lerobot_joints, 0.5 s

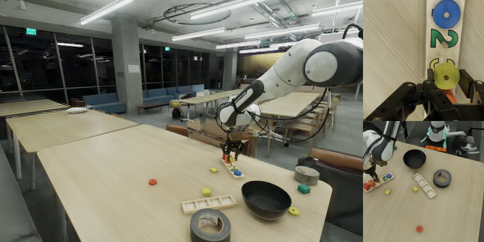R joints -10 31 -13 -103 9 135 10, 613 -246 57, 1 0 -100, 61 79 0, 36. Camera 189 554 508, 69 -68 -26, -71 -71 -1
{"j1.pos": -10.2, "j2.pos": 30.7, "j3.pos": -12.9, "j4.pos": -103.0, "j5.pos": 8.8, "j6.pos": 134.6, "j7.pos": 10.1, "grip.pos": 43}

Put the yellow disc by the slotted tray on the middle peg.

{"j1.pos": -10.5, "j2.pos": 32.9, "j3.pos": -12.8, "j4.pos": -102.5, "j5.pos": 9.1, "j6.pos": 138.1, "j7.pos": 9.8, "grip.pos": 24}
